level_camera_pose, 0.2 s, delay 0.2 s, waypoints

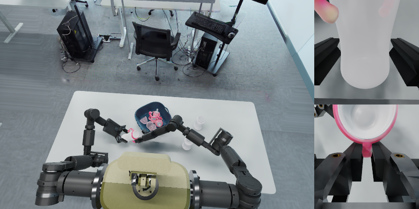R -131 1182 441, -66 75 4, 60 49 63, 11. L -215 1221 478, 62 76 -16, -14 -10 -99, 63. Camera 1289, 0 85 53, 100 -1 0
R467796360434575504560549563011 L446805370562576484486490401063

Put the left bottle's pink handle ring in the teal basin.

R472791360434575504560550563000 L446805370562577484486491401022
